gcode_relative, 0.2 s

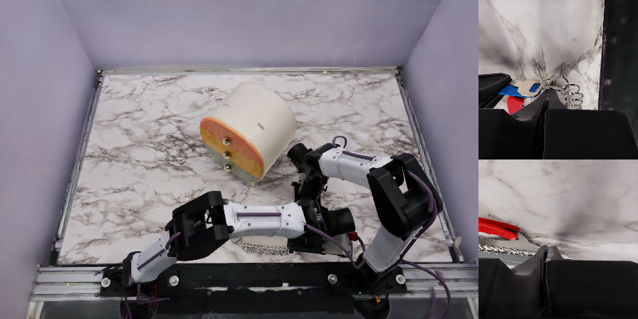R 155 -132 24, -26 19 -95, -17 -97 -15, 4. L 100 -117 29, 8 -16 -98, -98 15 -10, 2. Camera -164 38 965, 49 0 -87, -1 -100 0

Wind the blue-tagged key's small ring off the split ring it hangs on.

T1 G91 G1 X0.0 Y-0.4 Z0.3 A0.0 B0.0 C0.0 S0.0
T2 G91 G1 X0.2 Y-0.6 Z-0.1 A0.0 B0.0 C0.0 S0.0
